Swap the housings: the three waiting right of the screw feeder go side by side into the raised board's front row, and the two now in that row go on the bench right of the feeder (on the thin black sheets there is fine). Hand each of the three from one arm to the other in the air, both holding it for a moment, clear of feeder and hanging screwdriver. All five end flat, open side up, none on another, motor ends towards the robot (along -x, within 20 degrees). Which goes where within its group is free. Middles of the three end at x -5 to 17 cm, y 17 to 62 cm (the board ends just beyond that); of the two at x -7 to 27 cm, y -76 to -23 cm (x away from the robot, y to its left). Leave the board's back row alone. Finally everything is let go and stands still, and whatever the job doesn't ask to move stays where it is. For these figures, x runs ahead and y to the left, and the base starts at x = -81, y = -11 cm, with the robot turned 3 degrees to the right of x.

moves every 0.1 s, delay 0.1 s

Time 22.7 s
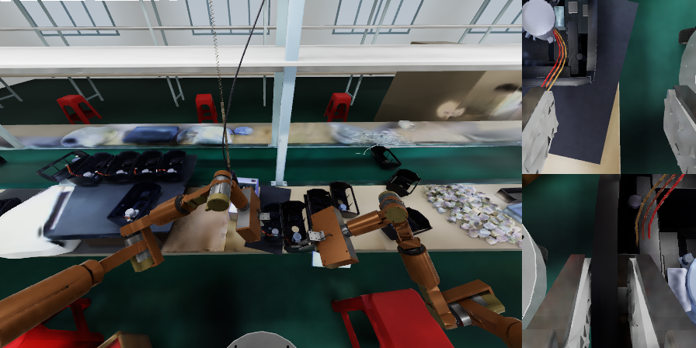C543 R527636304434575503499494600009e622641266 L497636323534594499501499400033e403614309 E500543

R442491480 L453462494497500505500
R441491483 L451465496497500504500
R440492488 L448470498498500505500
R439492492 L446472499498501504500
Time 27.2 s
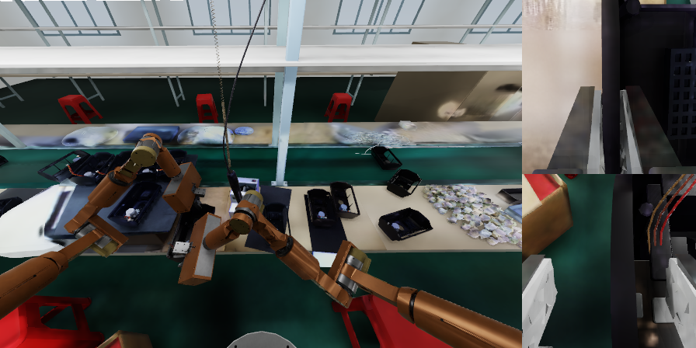C543 R441627294433575504498494600033e554625276 L442628340522598496503496400003e370609309 E500543

hold
R503497500
R506494500
R513490501 L495496501
R519488503 L490493502499500500497
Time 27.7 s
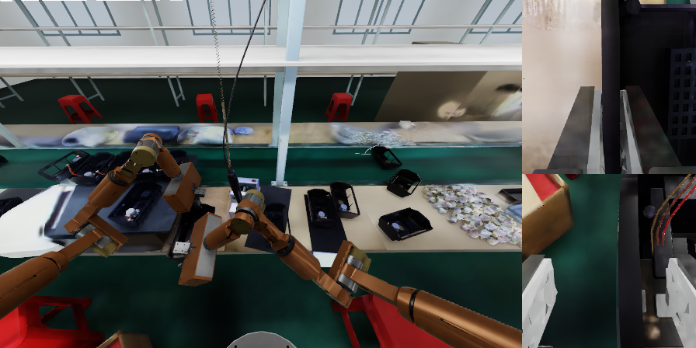C543 R443624293433574503498493600033e555626277 L441628340522597496503495400003e368608309 E500543

R529489508 L479488503498500501497
R537491512500501500500 L471483504498501501497
R544497519 L459478506
R549502523 L450475507499501500497
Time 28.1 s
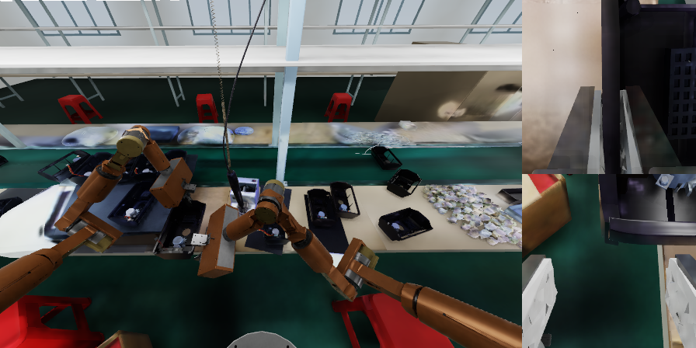C543 R458620298433574504498493600033e563628280 L429621341521597493502492400003e361604309 E500543

R552507527500501500500 L445476508
R553511530 L444478508
R554512530499502500500 L442483510
R554511530 L442486513
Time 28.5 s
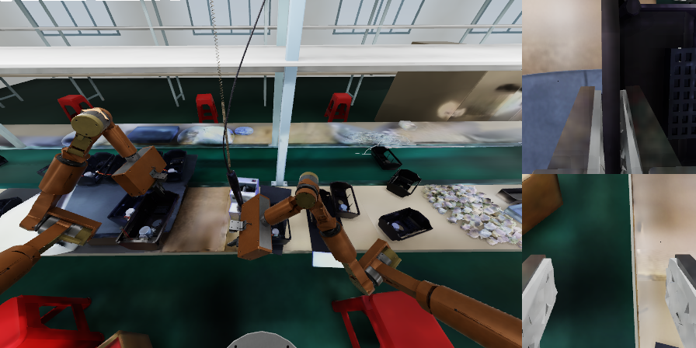C543 R481623311433574505500494600033e580633283 L405612345521597492500492400003e347597306 E500543

R555512528 L442491516
R556512526500501499500e539508494 L441496517
R557512524e537508491 L440499518501499500497
R557512522500502500500 L441499519e479490487
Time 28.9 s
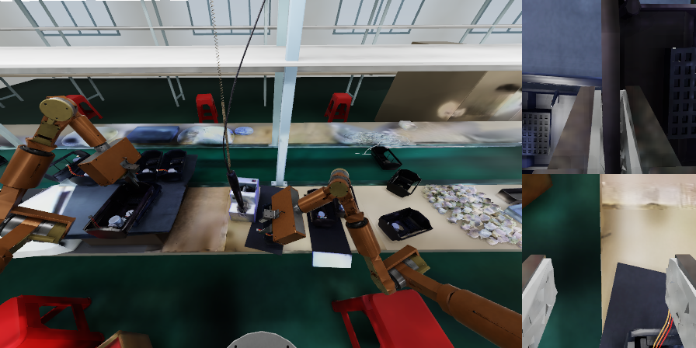C543 R505628322433574505501494600033e599636282 L380609352521597492500492400003e335591301 E500543

R558512521 L441500519501499501497e482488491
R559512519 L442500520
R559512519499501500500 L441499520
R558512519 L441499520501499500497
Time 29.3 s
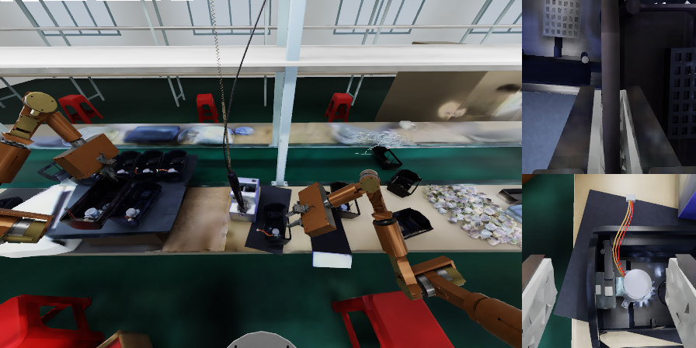C543 R530633331433574506502494600033e617637279 L354610361521598493500493400003e327585297 E500543

R559512519500502500500 L442500519502499501497
R559511519 L443500519
R558511519 L451506516
R559512519499501499500 L460512514
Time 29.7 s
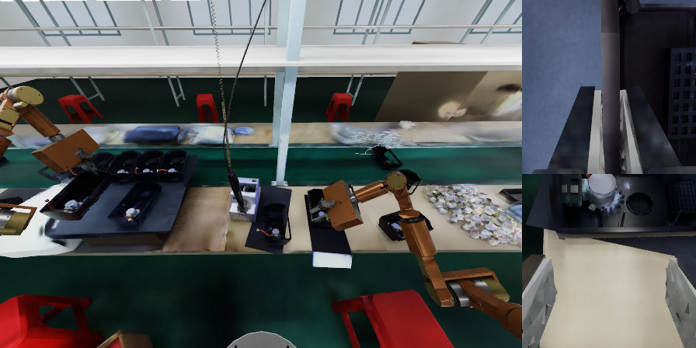C543 R555638339433574507504494600033e634635274 L330611369520598496501495400003e323578297 E500543

R556511518 L472522510501500500497
R552510517500502500500 L482529507
R542508514 L491533502
R534506511 L497535500
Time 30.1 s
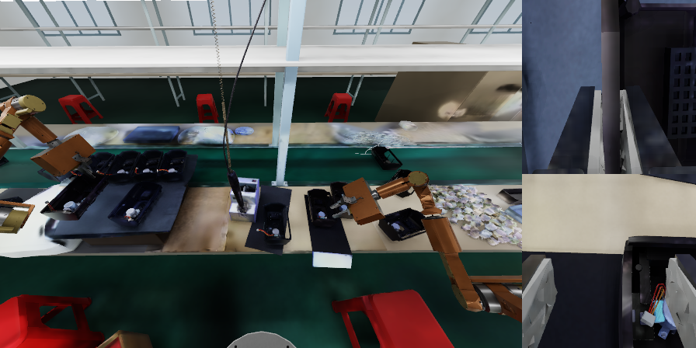C543 R578643346433574508506495600033e646631271 L321622373520598497501497400003e323578297 E500543

R523504507 L500530499
R514502504 L500525499
R506501502 L500518499
L500511499
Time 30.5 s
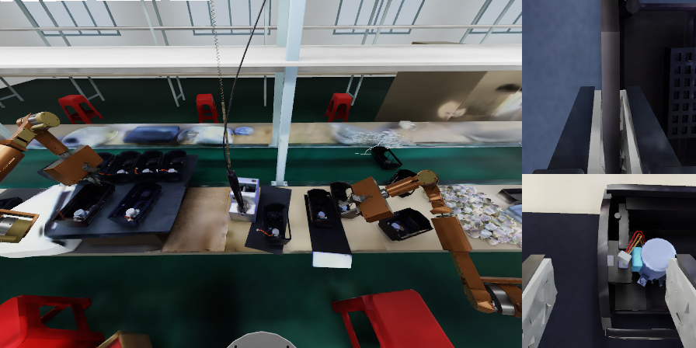C543 R584644348433574508506495600033e650630271 L321633373520598497501496400003e324582296 E500543

L500507500e504507500
L500504500e504506501
L501502500
hold
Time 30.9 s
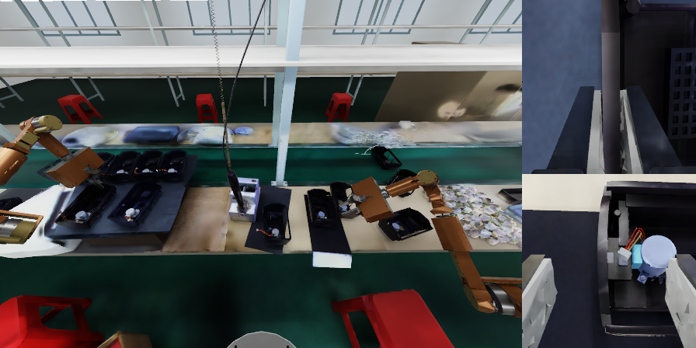C543 R584644348433574508506495600033e650629271 L321634373520598497502496400004e324584296 E500543

hold
hold
hold
L500501500500500500514
L500501500500500500505
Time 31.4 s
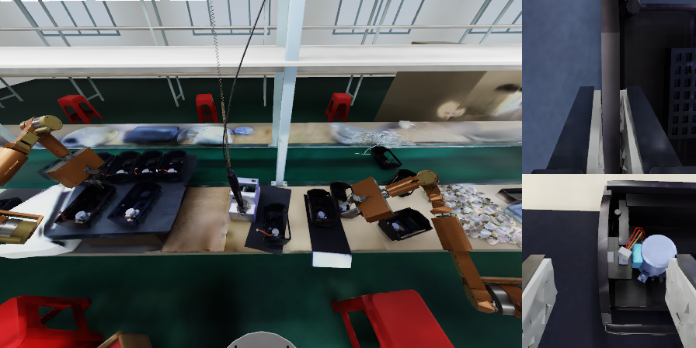C543 R584644348433574508506495600033e650629271 L321635372520598496502496400012e324584295 E500543

L500501499500500500495
hold
hold
hold
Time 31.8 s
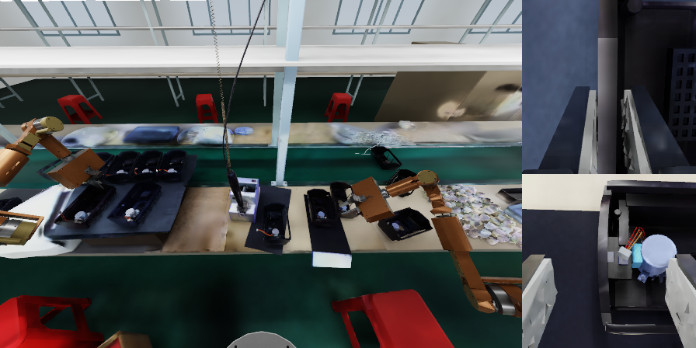C543 R584644348433574508506495600033e650629271 L321635372520598496502496400006e324584295 E500543

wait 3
L499495500
L499490500
L500482499500500499527
L500475497500501499527
L507472490501501497508
L514471483501501495500
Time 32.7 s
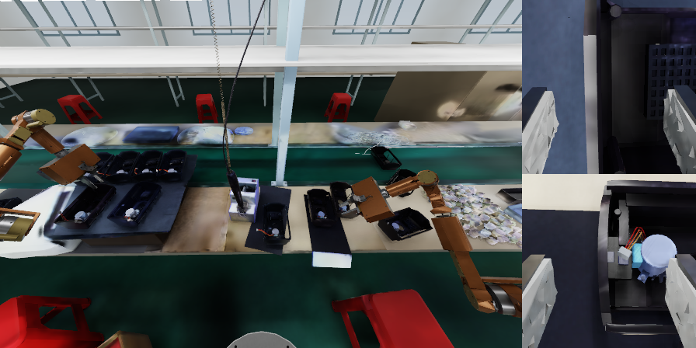C543 R584644348433574508506495600033e650629271 L323625371522597497500497400033e322582294 E500543

L522477472502503492500
L530482465502504490500
L536488458501504489500
L540491455502504487500
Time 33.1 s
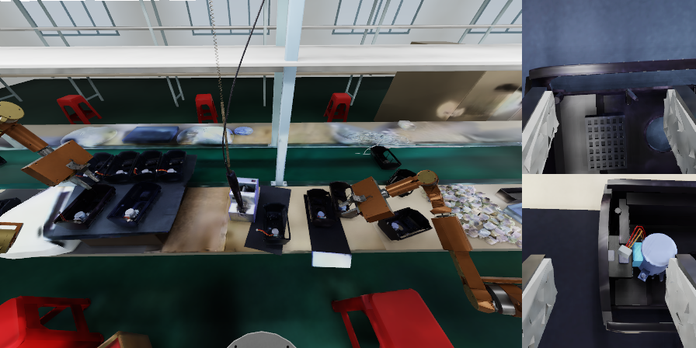C543 R584644348433574508506495600033e650629271 L333617358534594498496499400033e318586285 E500543

L539493455502504487500
L538493456501504488500e500528470
L532494463501504490500e503525477
L527496471501503492500
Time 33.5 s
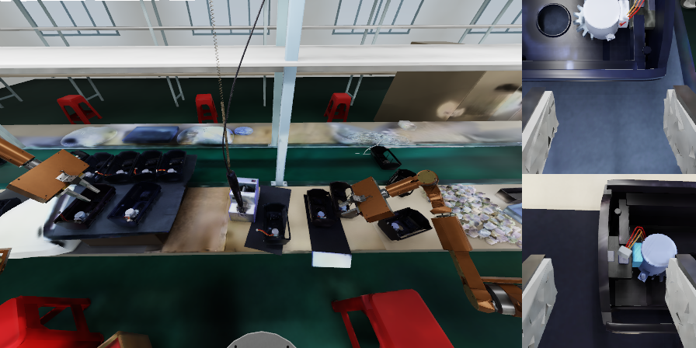C543 R584644349433574508506495600033e650629271 L352612338553585497489504401033e315597271 E500543

L518497480501502494500
L511498487501501496500
L505499494
hold
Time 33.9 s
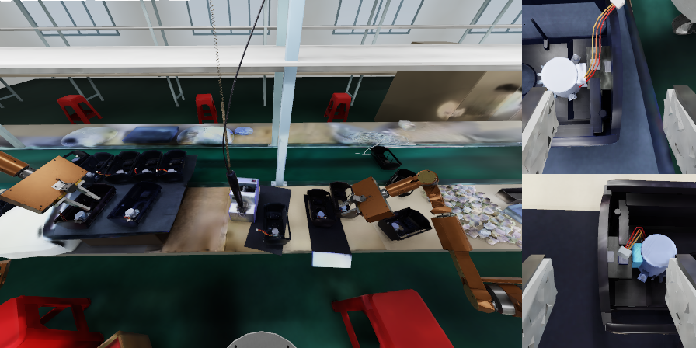C543 R584644349433574508506495600033e650629271 L357611332558582497488506401033e316601266 E500543

hold
hold
R498503500 L502504500
R496508500 L504509500
R492516500499500500500 L508518499500499499500
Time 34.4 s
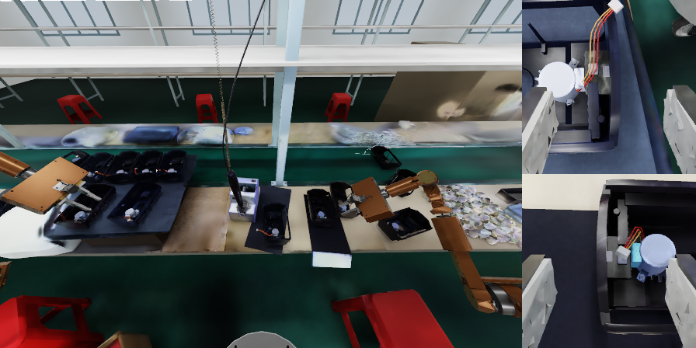C543 R584645349433574508506495600033e649630270 L358613332558581497488506401033e317604265 E500543

R488523500 L512524499501498499500
R485528500499501501500 L514530498501498499500
R483531500 L516534498501498498500
R484528500 L515532498
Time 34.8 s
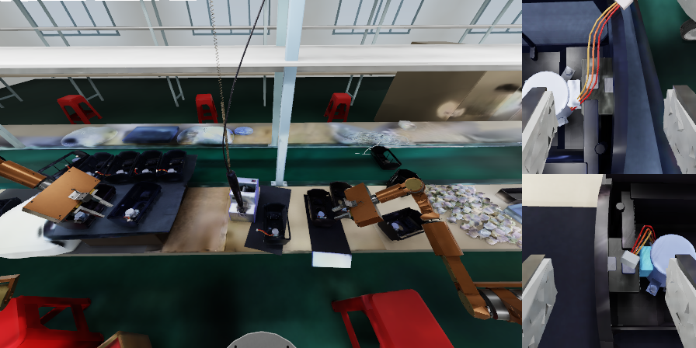C543 R578657349433574508507496600033e646633268 L364625331560580501491508401033e321610260 E500543

R486524500 L513528498
R489518500 L510520499500499499500
R492513500 L507514499
R495508500 L504509499
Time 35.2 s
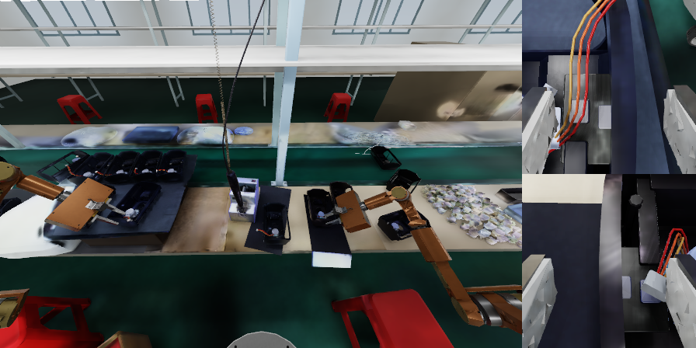C543 R573665349433574508507496600033e642636266 L368634331561579502493508401033e325616257 E500543

R497504500 L503506499
R498502500499500500466 L502503500500500500466
R499501500499500500466 L501500500500501500466
R500500500500500500487 L500499500500500500487
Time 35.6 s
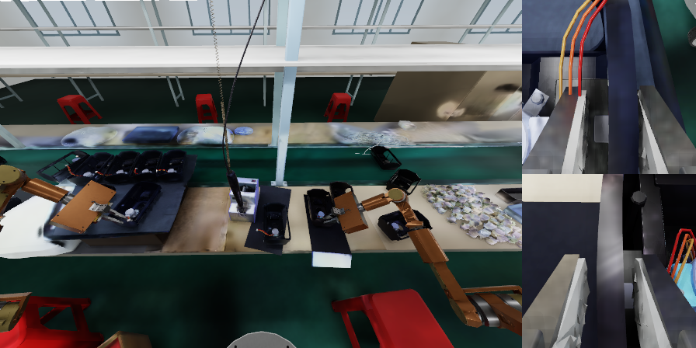C543 R572666349433574507507496600011e641636265 L369636331561579502493508401011e326617256 E500543

R500500500500500500491 L500500500500500500491
R500500500500500500491 L500500500500500500491
R500500500500500500491 L500500500500500500491
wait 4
R500494500 L500495500
R500489500 L500490500
R500478500 L505485499500501500491
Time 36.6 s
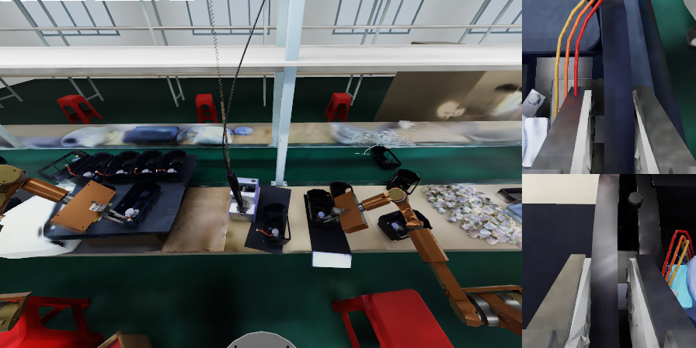C543 R572665348433574506507498600009e641635266 L369635330560580501492507401009e325617257 E500543

R500468500 L511481497500503500491
R502461500 L522482494501506500491
R504457498 L532483491501508501491
R512464492 L543490487500511501491
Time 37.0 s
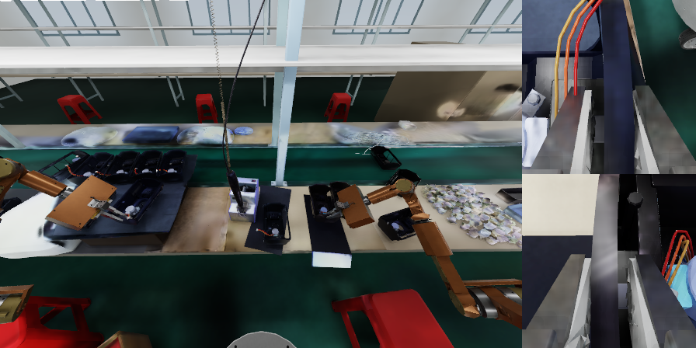C543 R573650348433574506507499600009e644633269 L378627328559580496485507401009e327616262 E500543

R520473488501498500491 L552497484500514501491
R530484482501498500491 L557500482501515501491
R537493476501498500491 L559501482501515500491
R541499472501498499491 L559503481500514500491
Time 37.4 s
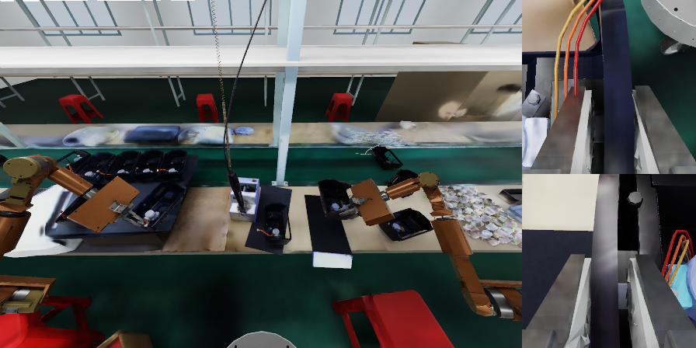C543 R585641340432574505505497600009e652630266 L402627320556581484464507407009e335619271 E500543

R542500471501497499491 L558504481500513501491
R542500471 L557506480501511501491
R542500472501498500491 L556509478501509500491
R536501476 L554514475500506500491
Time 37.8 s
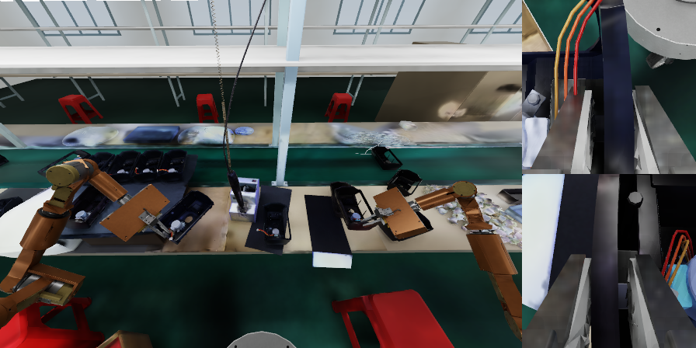C543 R603641328433574504501495600009e663627253 L426630311552582475449506414009e349625278 E500543

R530501479501498500491 L553517474500503500491
R520500485 L554516477
R513500491 L555514480
R506500496 L557511486500499499491
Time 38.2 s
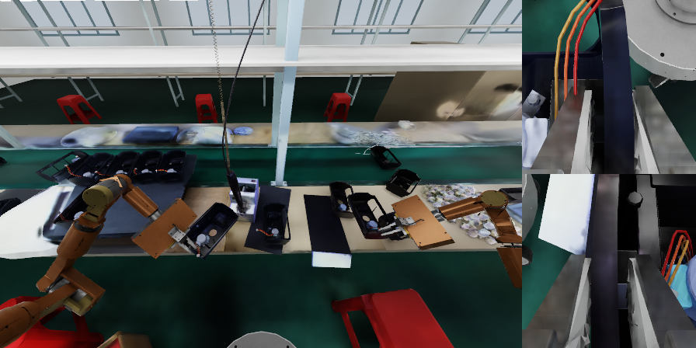C543 R613641321433574503499495600009e669624244 L450637301551582474447506416009e365631279 E500543

L558508491
L560505497500498500491
L562502502500496500491
L562501507500494500491
